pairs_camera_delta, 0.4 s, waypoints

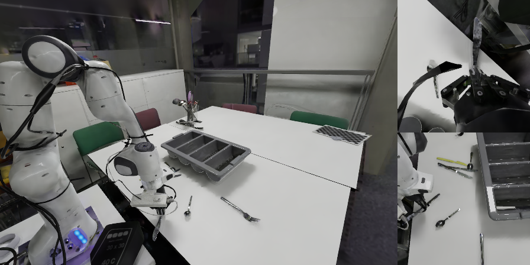R -168 357 761, 9 90 43, -99 5 10, 9. Camera 650, -7 -90 -42

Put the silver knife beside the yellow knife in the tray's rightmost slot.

position x=+86 y=-131 z=+22 rotation rx=+0.3 ry=+0.2 rz=+0.5 grip=-9
